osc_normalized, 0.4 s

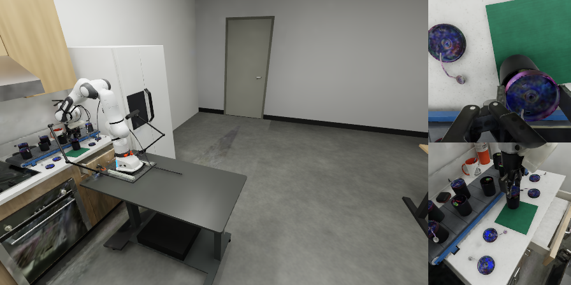R 507 40 282, 4 1 -100, 0 100 1, 61. Camera -1264 1089 1081, 33 -83 -45, -93 -37 0

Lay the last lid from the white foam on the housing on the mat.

[0.000, 0.003, 0.002, 0.003, 0.000, 0.002, 0.50]
